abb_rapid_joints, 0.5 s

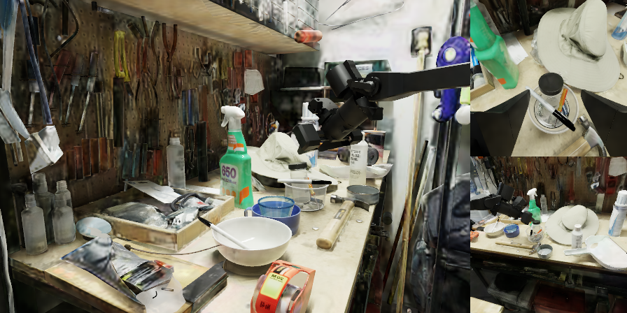R joints -32 126 121 -33 0 0, 520 -324 155, 66 -41 -62, -53 -85 0, 67. Camera 323 474 290, 45 -87 -19, -89 -46 -1
MoveAbsJ [-31.9,125.8,120.5,-33.3,0.0,0.1], vmax, fine, tool0;
g_MoveTo 67.4;

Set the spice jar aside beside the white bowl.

MoveAbsJ [-31.4,136.8,129.4,-31.8,0.6,-0.6], vmax, fine, tool0;
g_MoveTo 67.5;
